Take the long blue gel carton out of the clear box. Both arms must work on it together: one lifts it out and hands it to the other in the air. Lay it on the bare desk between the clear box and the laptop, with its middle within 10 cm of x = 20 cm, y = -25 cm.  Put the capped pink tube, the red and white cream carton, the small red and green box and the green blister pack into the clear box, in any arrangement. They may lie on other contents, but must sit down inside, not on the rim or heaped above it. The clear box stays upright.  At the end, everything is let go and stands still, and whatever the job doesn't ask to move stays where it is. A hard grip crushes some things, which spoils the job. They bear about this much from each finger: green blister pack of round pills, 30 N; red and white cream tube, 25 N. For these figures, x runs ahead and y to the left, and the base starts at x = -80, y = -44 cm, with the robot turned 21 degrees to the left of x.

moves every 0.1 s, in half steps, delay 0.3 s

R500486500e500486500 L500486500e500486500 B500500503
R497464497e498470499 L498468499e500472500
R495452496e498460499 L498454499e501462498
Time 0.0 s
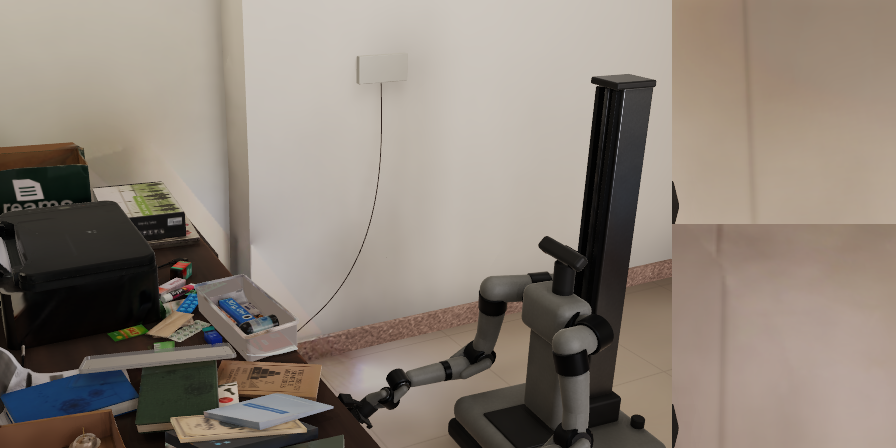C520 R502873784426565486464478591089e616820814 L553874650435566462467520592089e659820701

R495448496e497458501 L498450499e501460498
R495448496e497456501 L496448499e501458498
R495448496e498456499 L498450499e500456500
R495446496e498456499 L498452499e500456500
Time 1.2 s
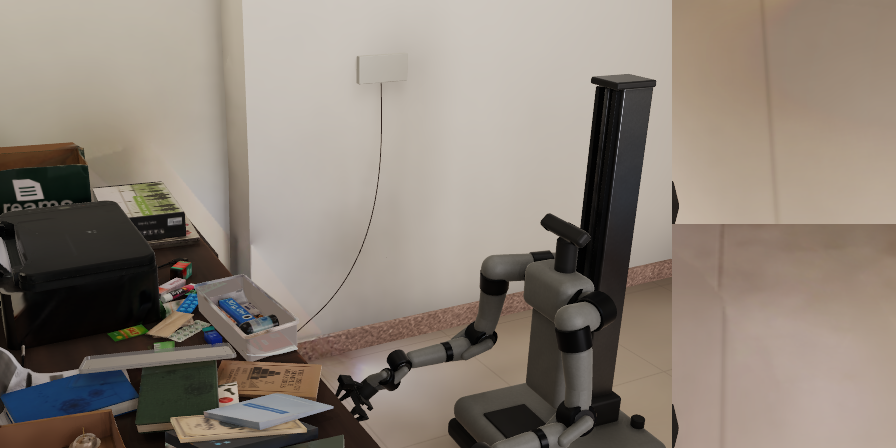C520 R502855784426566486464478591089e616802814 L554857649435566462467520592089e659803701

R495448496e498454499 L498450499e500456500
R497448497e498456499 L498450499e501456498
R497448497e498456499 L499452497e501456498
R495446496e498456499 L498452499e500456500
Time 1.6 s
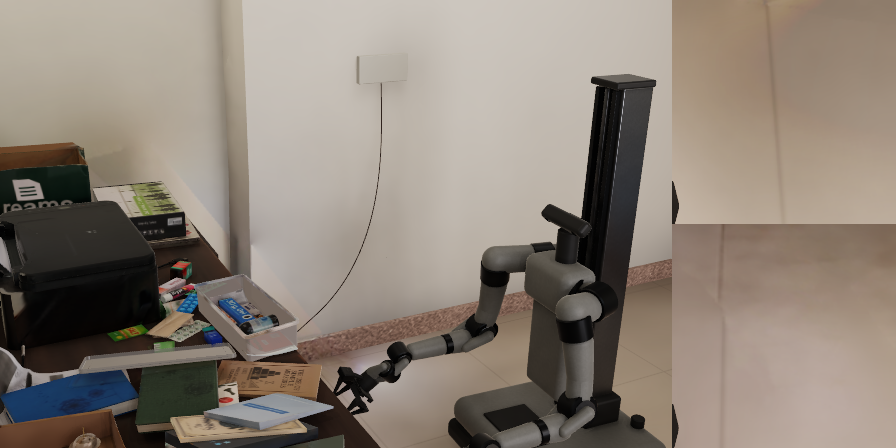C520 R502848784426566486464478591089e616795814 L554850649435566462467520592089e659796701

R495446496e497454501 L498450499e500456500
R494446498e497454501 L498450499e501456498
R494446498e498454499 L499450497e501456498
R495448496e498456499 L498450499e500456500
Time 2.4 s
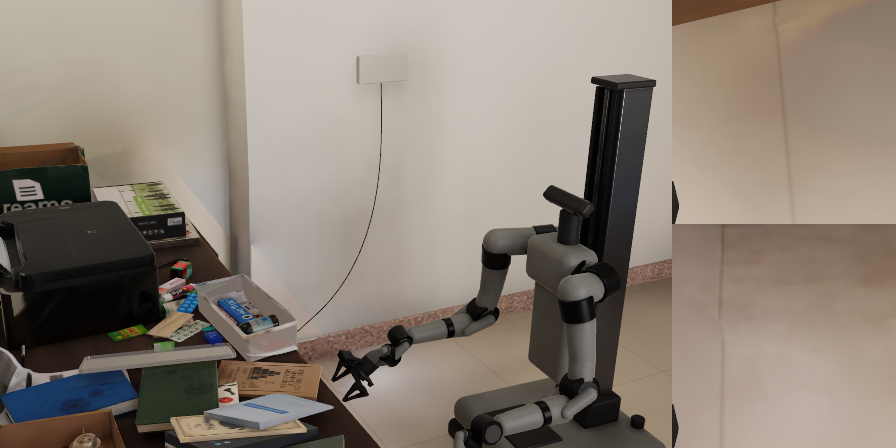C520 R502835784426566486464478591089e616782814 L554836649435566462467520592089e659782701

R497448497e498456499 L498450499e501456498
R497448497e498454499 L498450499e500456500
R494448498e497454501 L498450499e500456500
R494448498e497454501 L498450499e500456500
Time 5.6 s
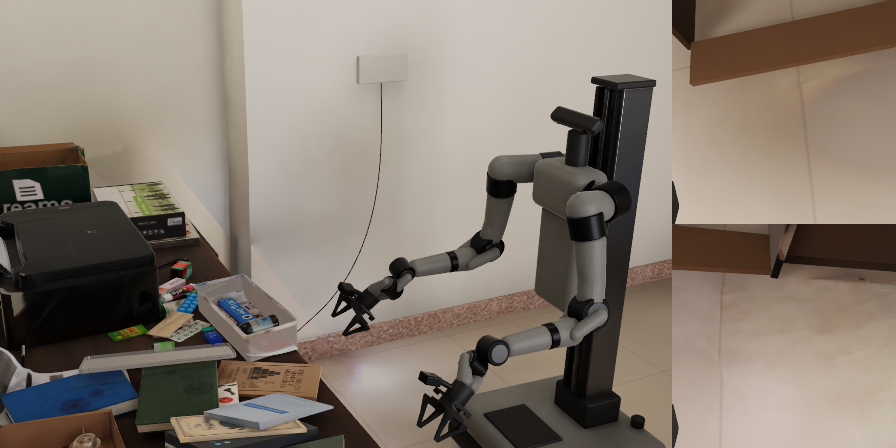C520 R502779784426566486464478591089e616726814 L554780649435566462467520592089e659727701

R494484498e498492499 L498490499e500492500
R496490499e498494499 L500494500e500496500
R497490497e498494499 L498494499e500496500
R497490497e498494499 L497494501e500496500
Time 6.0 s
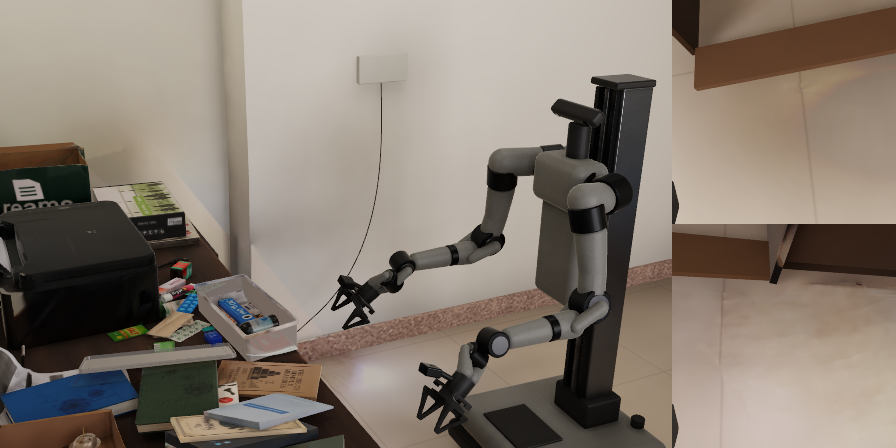C520 R502773784426565486464479591089e616721814 L554775649435566462467520592089e659721701

R496492499 L499496502
R497494501 L500496500
hold
hold
R500484500e500484500 L500484500e500484500
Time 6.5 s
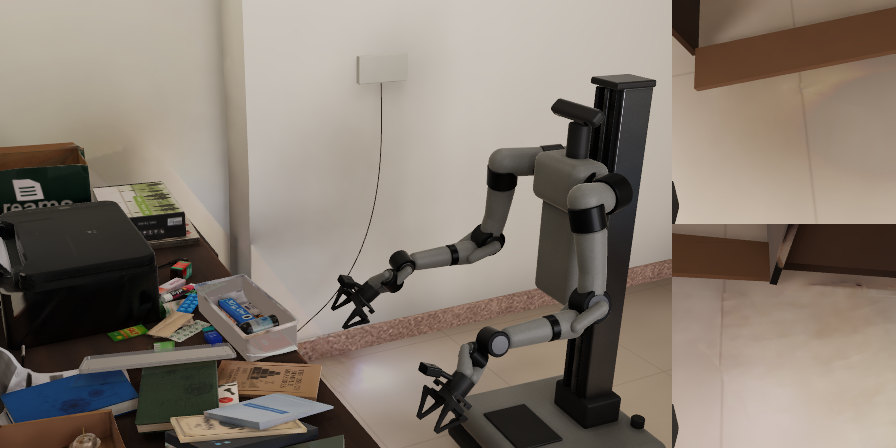C520 R502773784426565486464479591089e616721814 L554774649435566462467520592089e659721701

R500470500e500470500 L500470500e500470500
R498458499e500460500 L500460500e500460500
R498456499e500456500 L500456500e500456500
R500456500e500456500 L500456500e500456500
R500456500e500456500 L500456500e500456500
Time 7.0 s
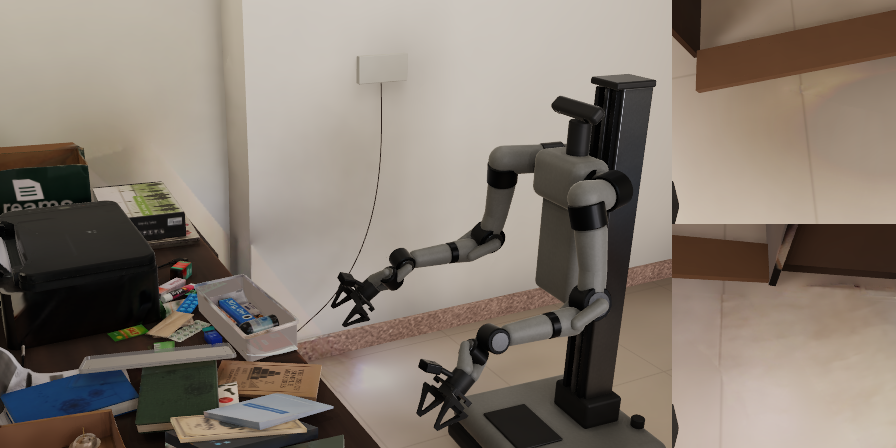C520 R502770784426565486464479591089e616718814 L554772649435566462467520592089e659719701

R500456500e500456500 L500456500e500456500
R500456500e500456500 L501456498e500456500
R500456500e500456500 L501456498e500456500
R500458500e500456500 L500456500e500456500
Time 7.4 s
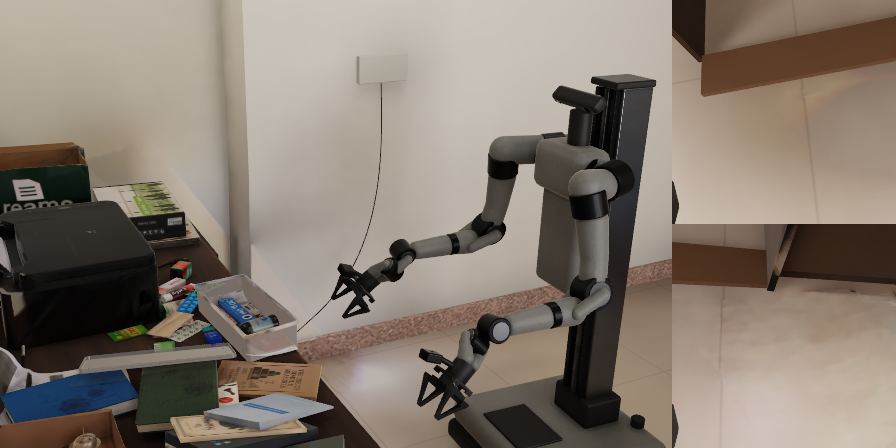C520 R502763784426565486464479591089e616711814 L554765649435566462467520592089e659712701

R499458502e500456500 L500456500e500456500
R499456502e500456500 L500456500e500456500
R500456500e500456500 L500456500e500456500
R501458498e500456500 L500456500e500456500
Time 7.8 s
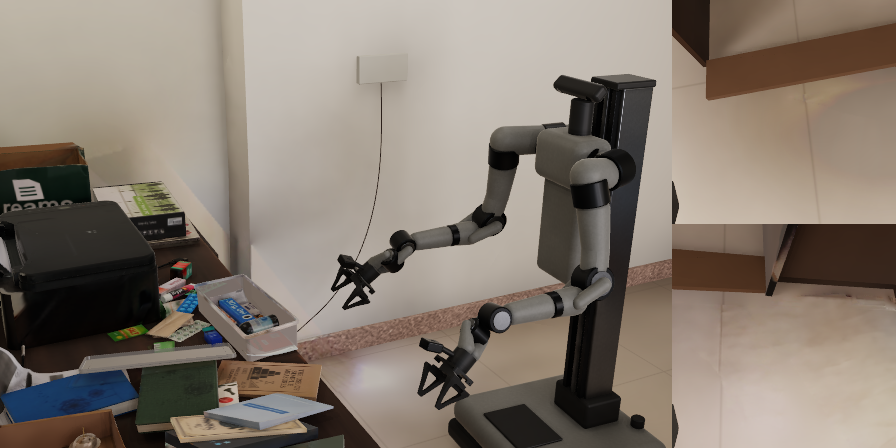C520 R502757784426565486464479591089e616705814 L554758649435566462467520592089e659705701

R500456500e500456500 L500456500e500456500
R500456500e500456500 L500458500e500456500
R500458500e500456500 L500458500e500456500
R500456500e500456500 L500458500e500456500
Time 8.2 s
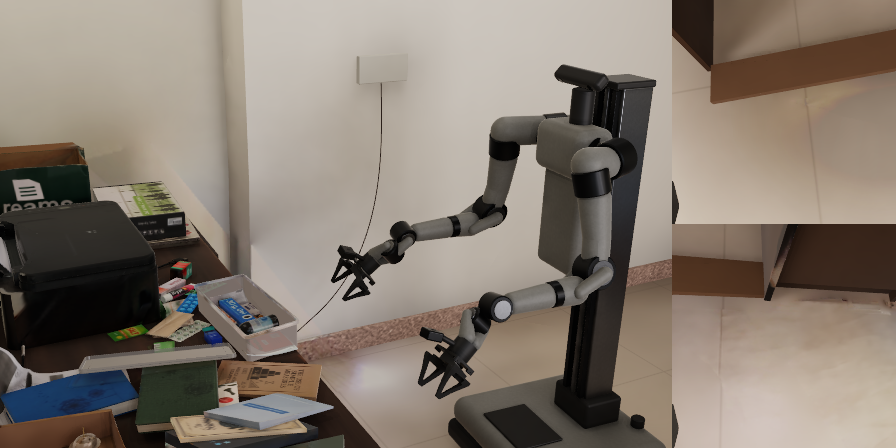C520 R502749784426565486464479591089e616697814 L554751649435566462467520592089e659698701

R499456502e500458500 L500456500e500456500
R500458500e500456500 L500456500e500456500
R500456500e500456500 L500458500e500456500
R500456500e500456500 L500456500e500456500
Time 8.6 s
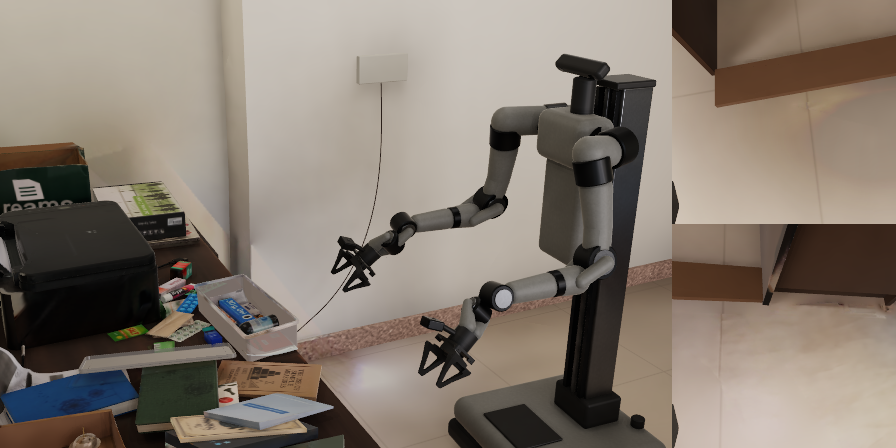C520 R502743784426565486464479591089e616691814 L554744649435566462467520592089e659691701

R500456500e500456500 L501456498e500456500
R500456500e500456500 L501456498e500456500
R499456502e500456500 L500458500e500456500
R499456502e500456500 L500458500e500456500
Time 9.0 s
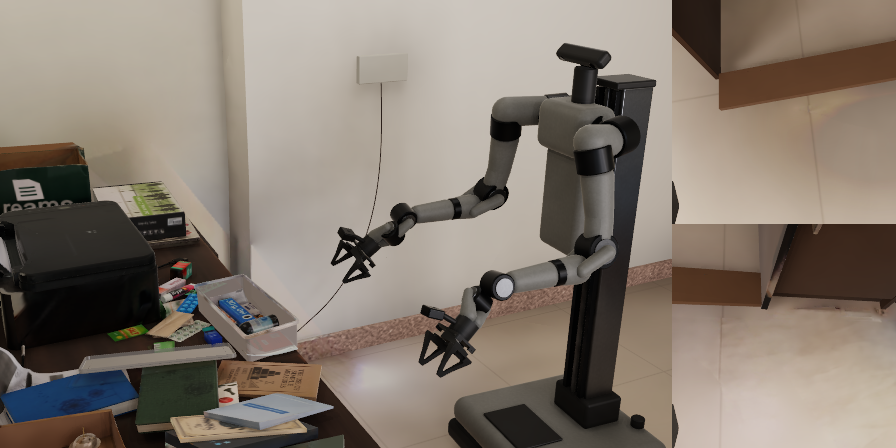C520 R502735784426565486464479591089e616683814 L554737649435566462467520592089e659684701

R500456500e500456500 L500456500e500456500
R498456499e500456500 L500456500e500456500
R498456499e500456500 L500458500e500456500
R500458500e500458500 L500458500e500456500
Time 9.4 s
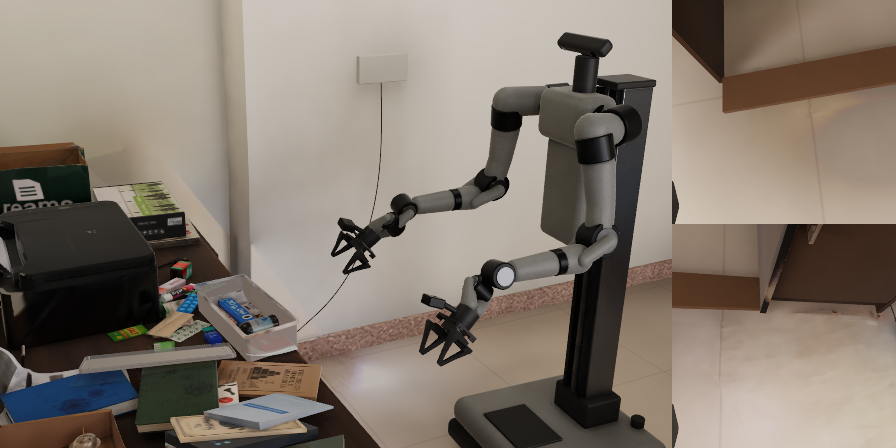C520 R502728784426565486464479591089e616676814 L554729649435566462467520592089e659677701

R500456500e500456500 L500456500e500456500
R500456500e500456500 L501456498e500456500
R499456502e500456500 L500456500e500456500
R500456500e500456500 L500458500e500456500
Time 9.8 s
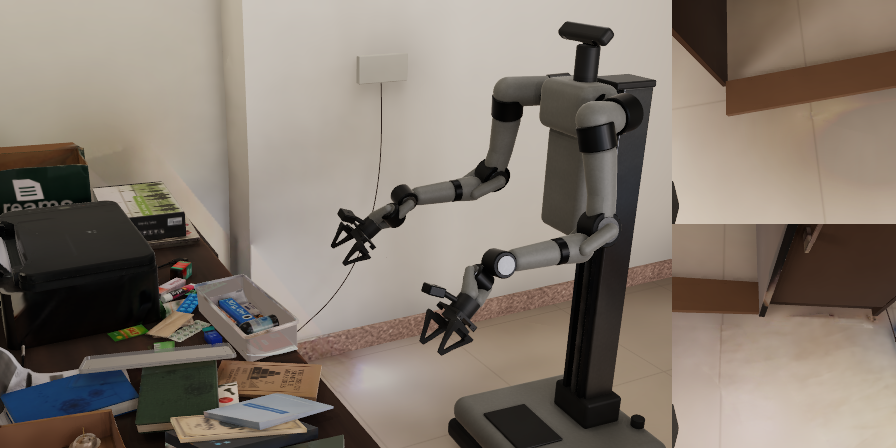C520 R502721784426565486464479591089e616669814 L554723649435566462467520592089e659670701

R500458500e500456500 L500456500e500456500
R500456500e500456500 L500456500e500456500
R500456500e500456500 L500456500e500456500
R500456500e500456500 L500456500e500456500
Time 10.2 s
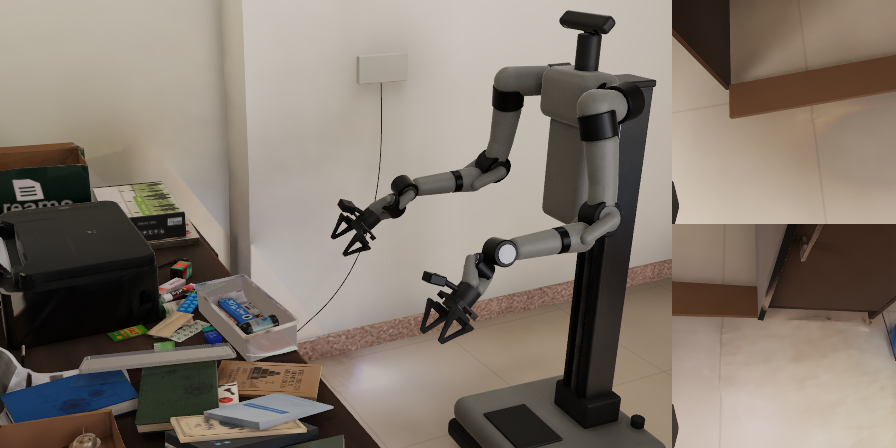C520 R502714784426565486464479591089e616662814 L554716649435566462467520592089e659663701

R499456502e500456500 L500456500e500456500
R500456500e500456500 L500456500e500456500
R500456500e500456500 L500458500e500456500
R499456502e500456500 L500458500e500456500
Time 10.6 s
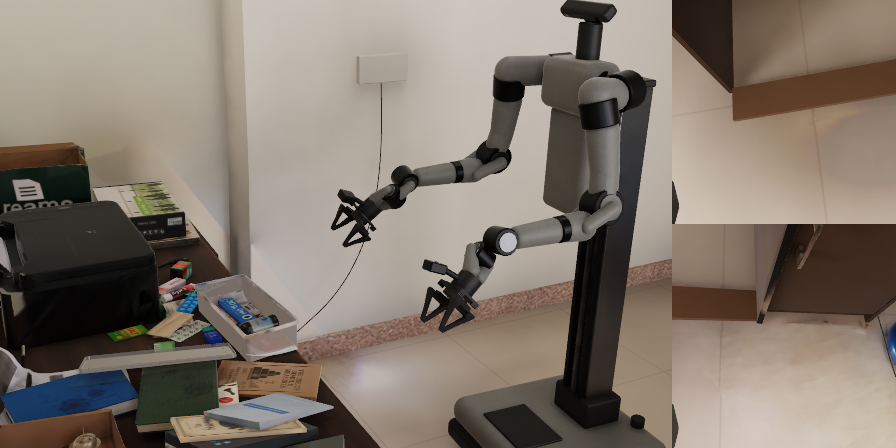C520 R502708784426565486464479591089e616656814 L554709649435566462467520592089e659656701

R499462502e500462500 L500462500e500462500
R500476500e500476500 L500476500e500476500
R500490500e501488498 L501490498e500486500
Re500490496 Le499490502
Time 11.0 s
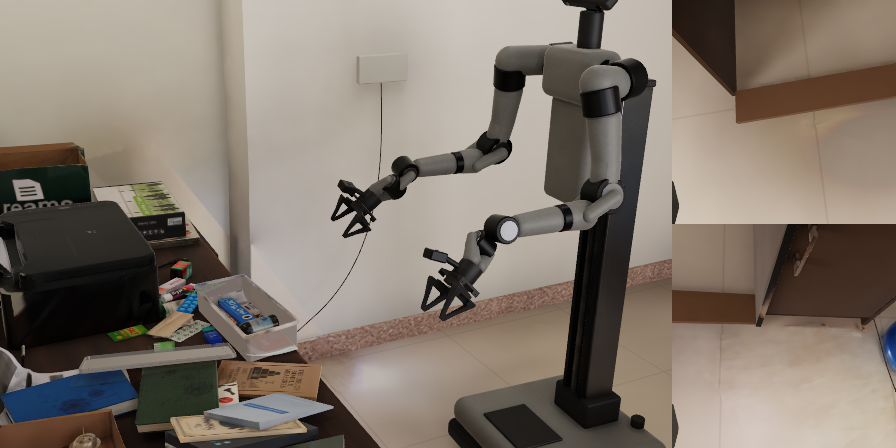C520 R502700784426565486464478591089e616649814 L554701649435566462467521592089e659649701

Re500492496 Le497492501
Re500492496 Le497492501
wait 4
R501494498501492498467 L503494510500506496467
R504488500501486496467 L507490520499512491467
R510480502501474492480 L511482538499522487480
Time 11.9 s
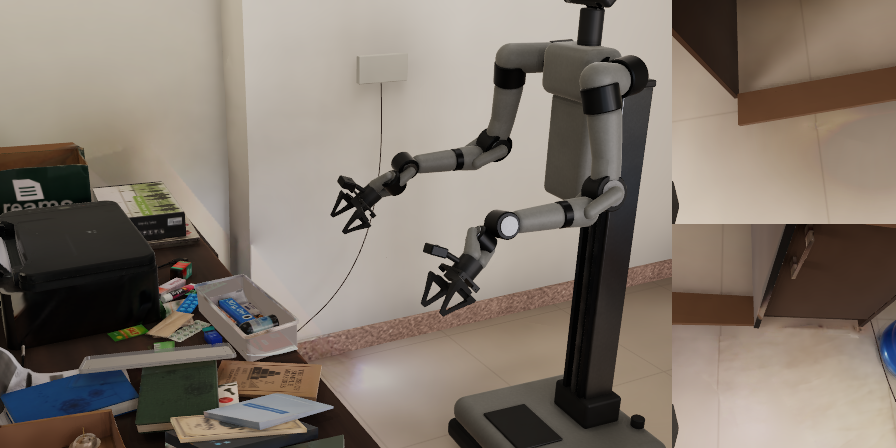C520 R501698784425565486464478591089e616647815 L554699649435565462467521592089e660647700

R511474500502466490500 L516482553501530481500
R511470504504462491500 L520482559500532477500
R509466504504460491500 L522478555500532477500
R512466502504460491500 L517474556500534478500
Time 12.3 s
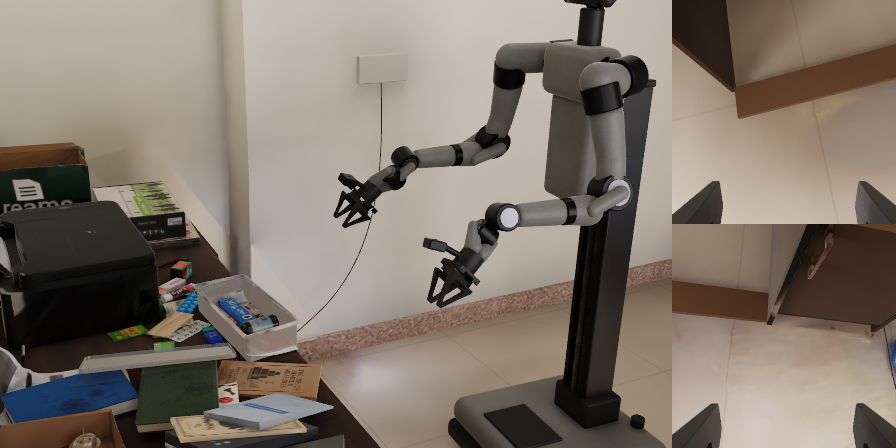C520 R502696784429567480455479587054e615646819 L555697653436569465474524594053e662647698

R512464502504460491500 L515468551500534478500
R511464500504460491500 L517472551498534478500
R510462502504460491500 L517470551498534478500
R508462501502460490500 L516470553500532478500
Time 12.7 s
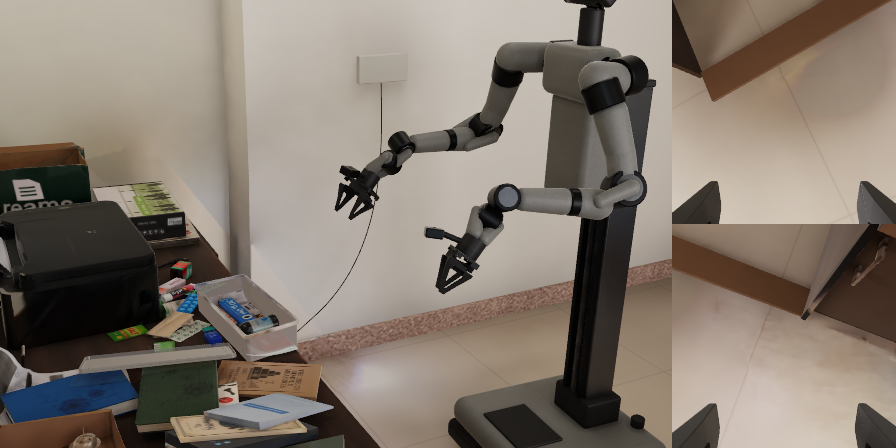C520 R505690784444573462430483569055e611638833 L560695667444581481504525597055e666641689

R509464504502460490500 L515468551500532478500
R511466504504460491500 L512468552500534478500
R512468507504460491500 L512466552497534480500
R510466506504462491500 L513464550497532480500
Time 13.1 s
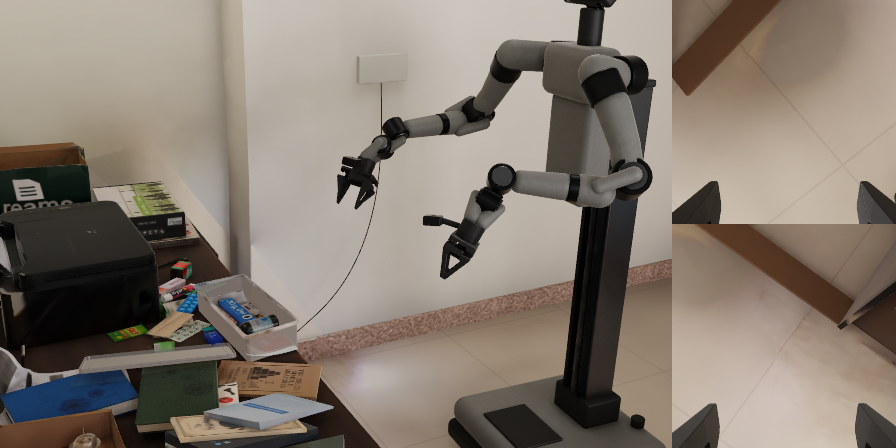C520 R508683783462577449412487546055e606628841 L564691679455589493531522593055e665632680

R509466510505462491500 L513464550497532480500
R508466507504462491500 L512466547497532480500
R508470507504466491500 L508468542498528482500
R504478506504478495500 L501476524498518489500
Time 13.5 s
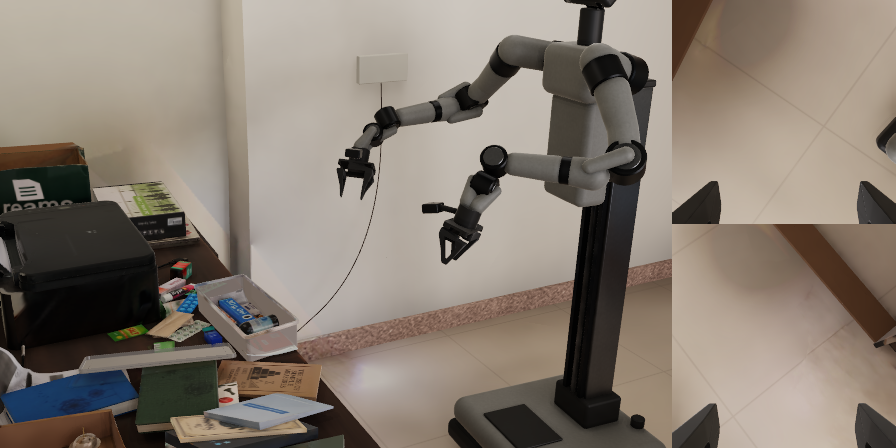C520 R511677783483580442402494520055e602619844 L568686692470595502555515582055e659620673

R501486503501486498500 L500480523499514491500
R503494503501488498500 L504484529500516489500
R504498506503492497500 L500484532502516490500
R504494500501492498500 L495482524500512494500
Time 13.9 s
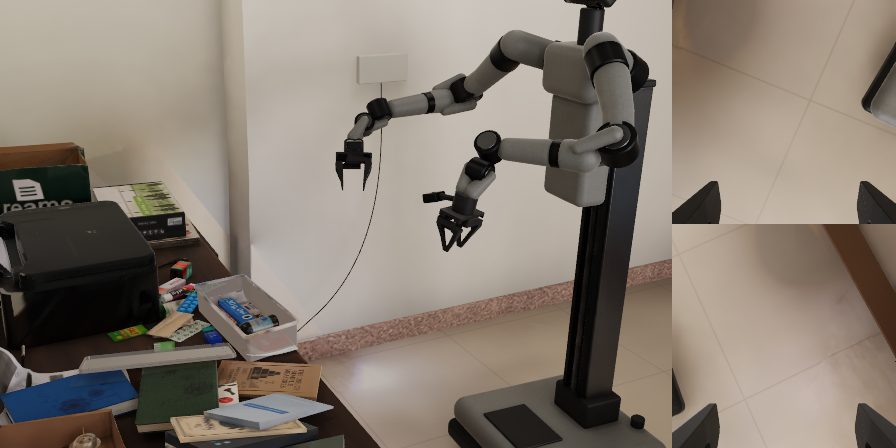C520 R512672784498581442400498501055e598614843 L571682698481598505569510572055e653611671

R503494499501494498500 L495484519501510496500
L497490518501508496500
L498492516501506496500
L498490521501508496500
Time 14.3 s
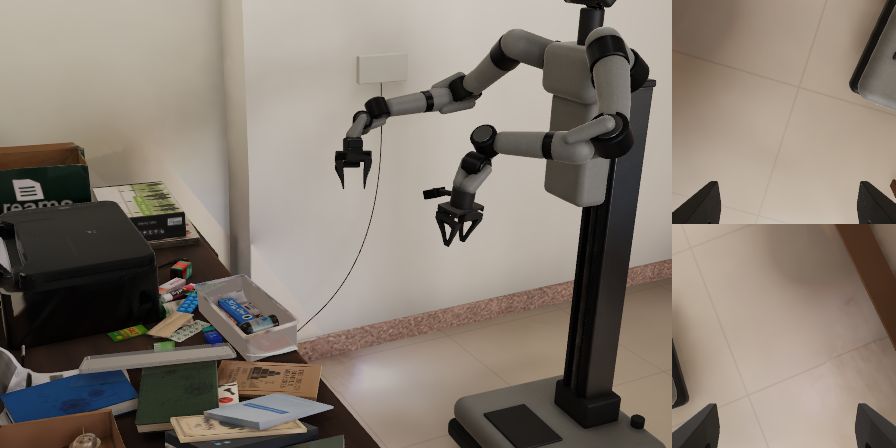C520 R513671784502581442400500495055e597613843 L573680703489599506576504565055e648605671

L498490523502510494500e481474504
L497490518501508496500e481474504
L493488512
L490490509
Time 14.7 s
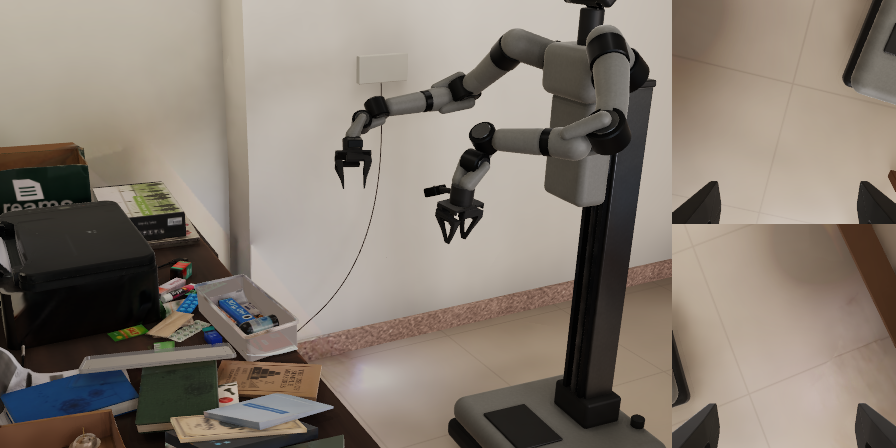C520 R513671784503582442400500495055e597613843 L574680705493600506579502562055e647603672

L495496509
L495496509
L495496509
L495496509
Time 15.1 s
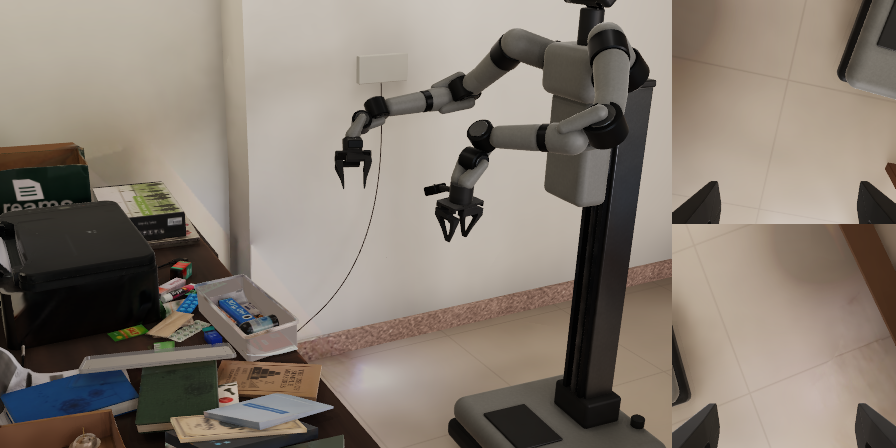C520 R513671784503582443400500494055e596613843 L574679706495600506580500560055e645600672

L495496509
L496496505
L497498501
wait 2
B505500500
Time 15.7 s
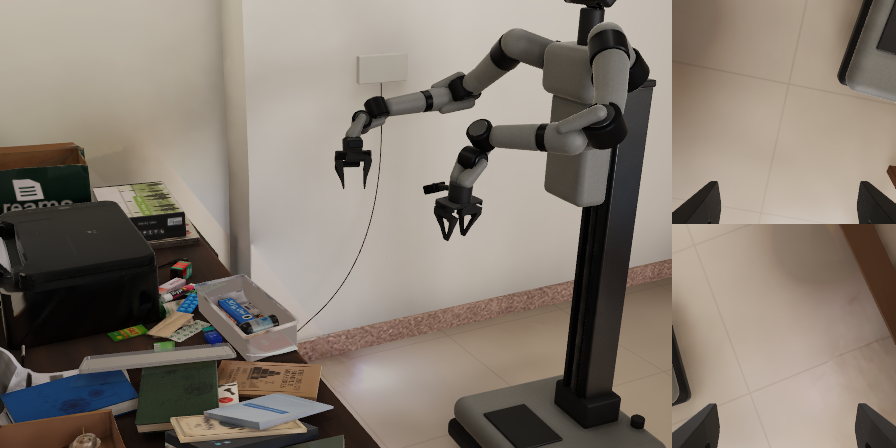C520 R513671784504582443400500494055e596613843 L573679707494600507580500559055e644600672

B510501499
B515501499
B518501499
B519501500
B519501500
B519501500
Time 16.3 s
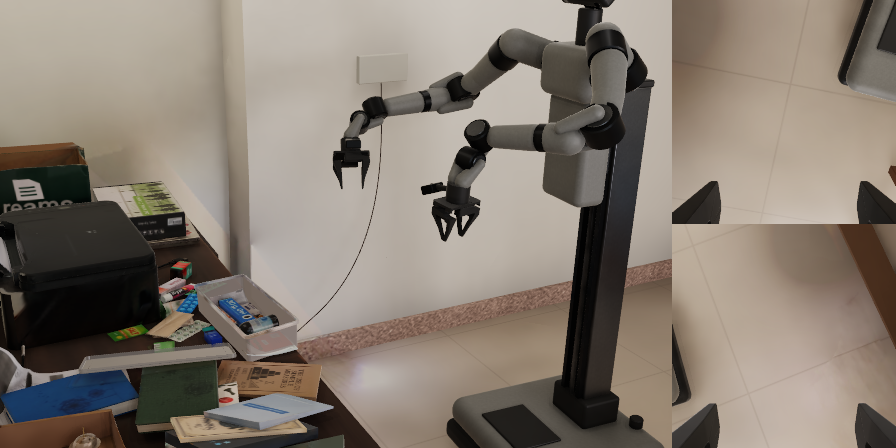C520 R511671783504582443400500494055e595613842 L571679706494600507580500560055e643600671

B519501499
B519502499
B519502499
B520502500
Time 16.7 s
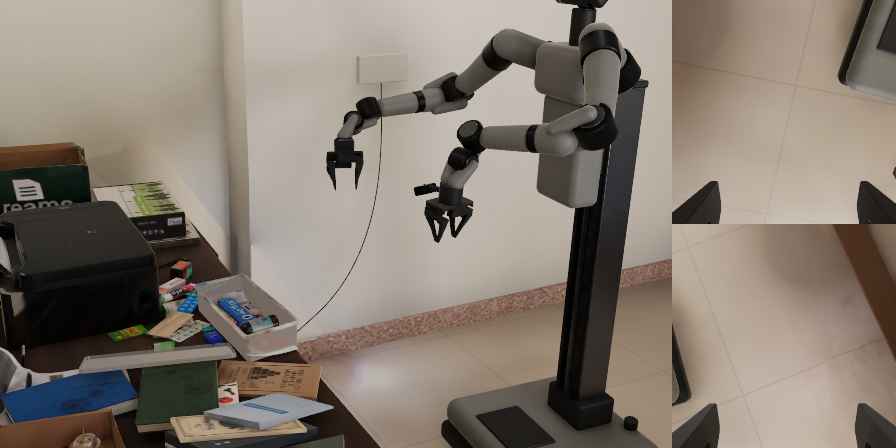C520 R506671782504582443400500494055e590613840 L567679705494600507580500559055e638600670

B520501500
B520501499
B519501499
B519501499
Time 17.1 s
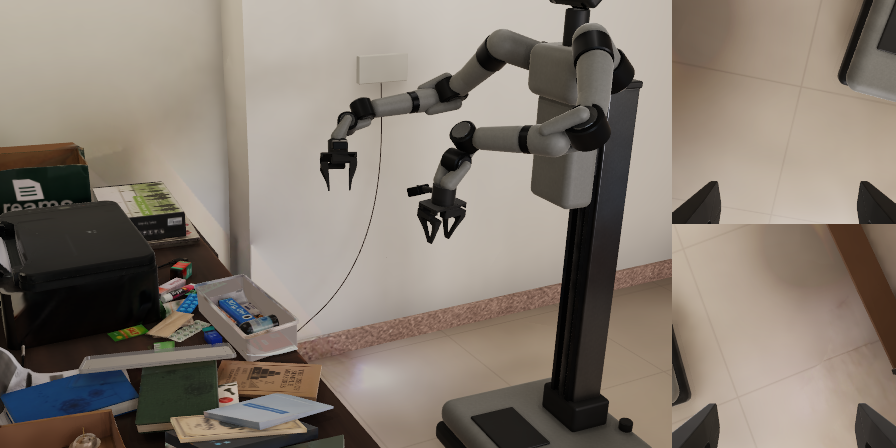C520 R502671780504582443400500494055e585613838 L562679703494600507580500559055e634600668

B519502499
B519502499
B519502499
B519501499
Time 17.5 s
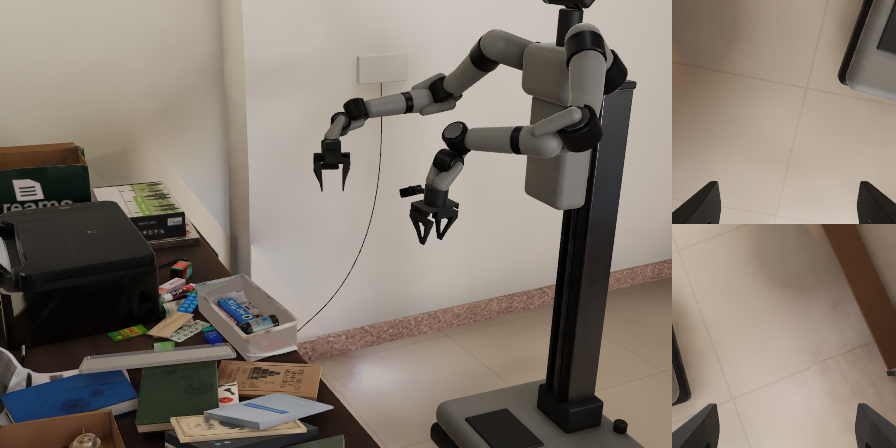C520 R498671778503582443400500494055e581613837 L558679701494600507580500559055e629600666

B519501499
B519501499
B519501499
B519501499
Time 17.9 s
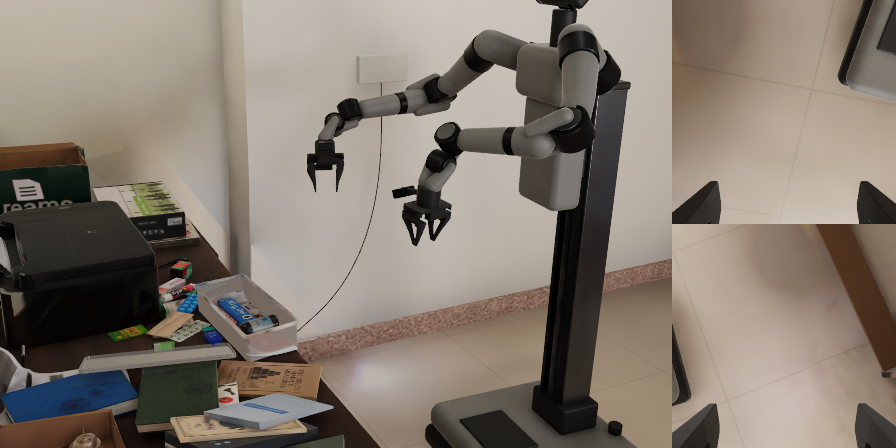C520 R493671776503582443400500495055e576613835 L553679699494600507581500559055e624600664

B519502499
B519502499
B519502500
B519502499
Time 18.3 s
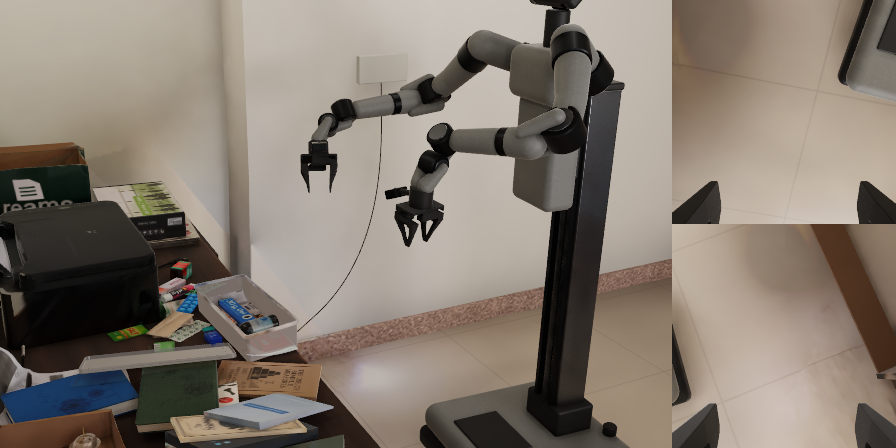C520 R489671775503582443400500495055e573613833 L549679698494600507581500559055e620600662

B519501499
B519501499
B520501499
B520501499
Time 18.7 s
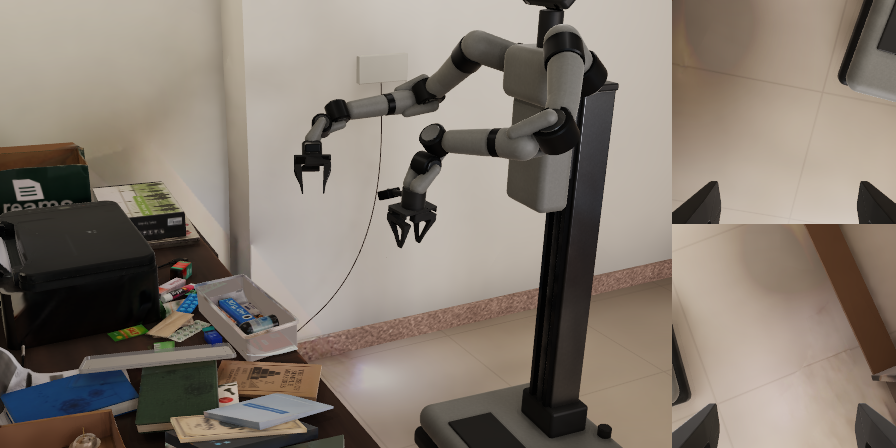C520 R484671773503582443400500495055e568613831 L544679696494600507581500559055e615600660

B520501499
B519502499
B519502499
B519502499
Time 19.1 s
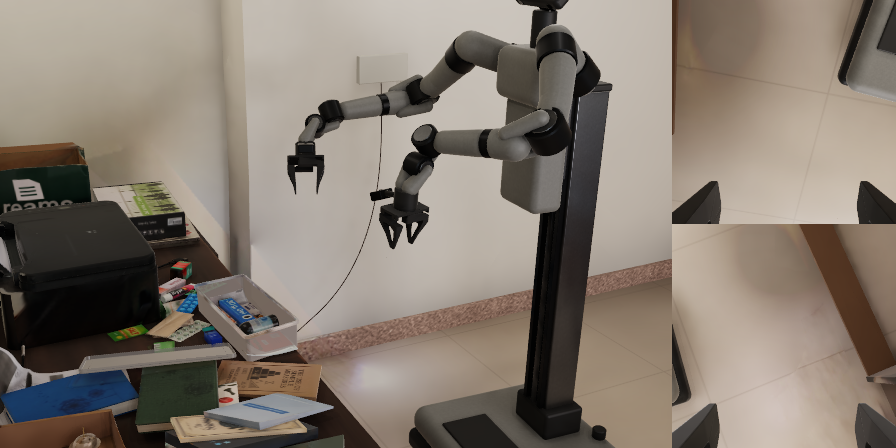C520 R479671772503582443400500495055e563613829 L539679694494600507581500559055e610600658

B519501499
B519501499
B519501499
B519501500
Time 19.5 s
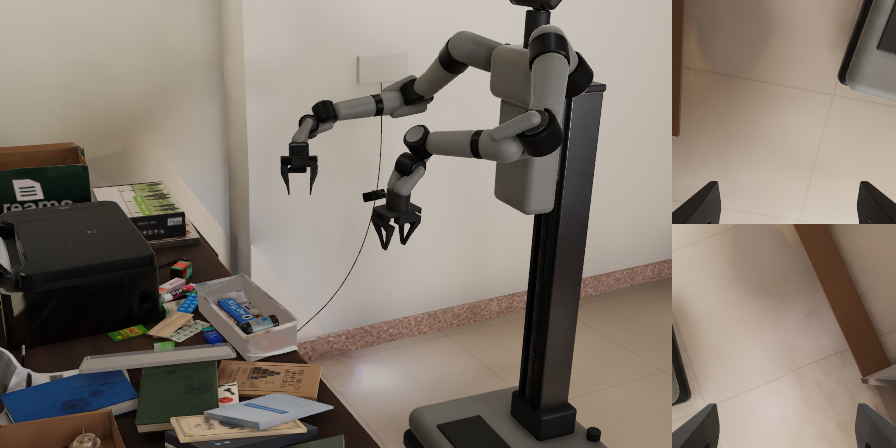C520 R475671770503582442400500495055e559613827 L534679692494600507581500559055e605600657

B519501500
B519501499
B519502499
B519502499
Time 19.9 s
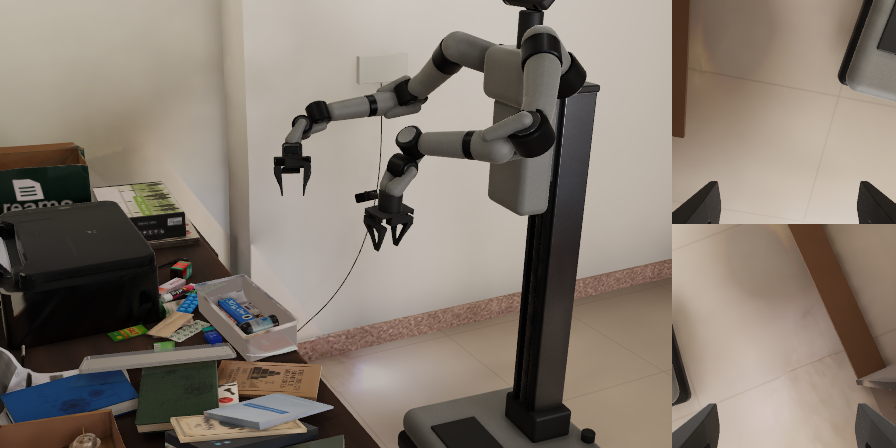C520 R470671768503582442400500495055e554613826 L530679691494600507581500559055e601600655

B519502499
B519501499
B519501499
B520501499
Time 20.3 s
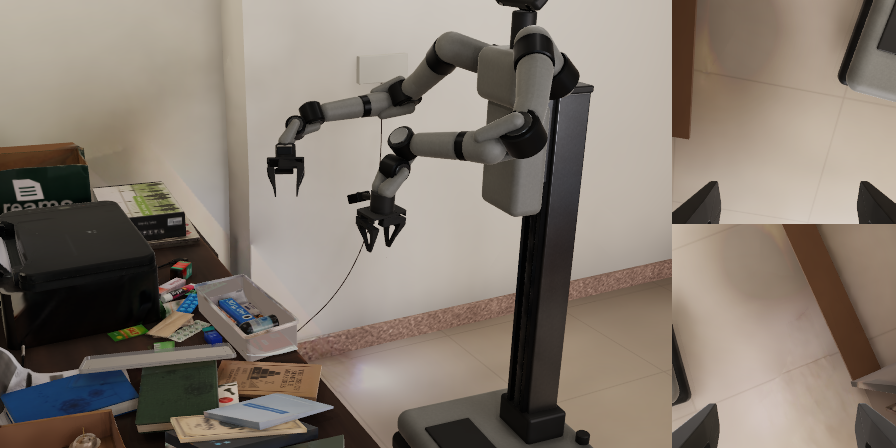C520 R466671767503582442400500495055e550613824 L525679689494600507581500559055e596600653

B520501499
B520501499
B519502500
B519502499
